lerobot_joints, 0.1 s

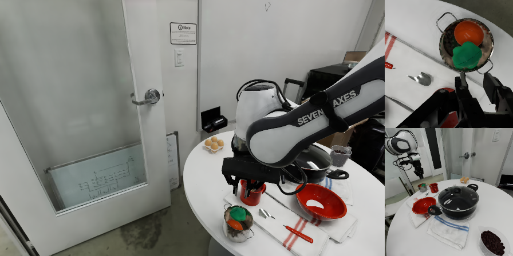R joints 51 59 -25 -88 34 138 62, 595 336 148, -2 0 -100, 80 60 -1, 24. Camera 333 715 603, 72 -52 -46, -58 -82 0
{"j1.pos": 51.2, "j2.pos": 59.2, "j3.pos": -25.3, "j4.pos": -87.6, "j5.pos": 33.8, "j6.pos": 138.5, "j7.pos": 62.5, "grip.pos": 28}

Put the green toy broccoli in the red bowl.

{"j1.pos": 51.8, "j2.pos": 58.0, "j3.pos": -25.4, "j4.pos": -90.3, "j5.pos": 33.9, "j6.pos": 140.7, "j7.pos": 61.9, "grip.pos": 28}
